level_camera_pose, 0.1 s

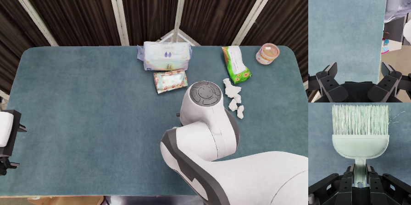R 131 723 184, 5 100 0, -6 1 -100, 20. L -359 538 88, 1 100 -2, 4 -2 -100, 85. Camera 843, 0 93 38, 100 -1 0
R533681296505600500494501400020 L410634272501600498504498400085

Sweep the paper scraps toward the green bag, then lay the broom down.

R532685297511599499494500400000
